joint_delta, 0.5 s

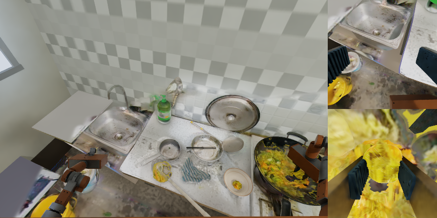R joints 123 -64 -61 -52 -12 87 37, 408 -729 188, -8 -27 -96, -96 -24 15, 35. L joints -80 -88 104 -99 14 44 -19, 520 374 203, 72 -1 -69, -2 -100 0, 88. Torso joints 425. Base. Camera 57 0 1017, 72 0 -70, 0 -100 0

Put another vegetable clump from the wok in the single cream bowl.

R500500497464501534495498 B500500500
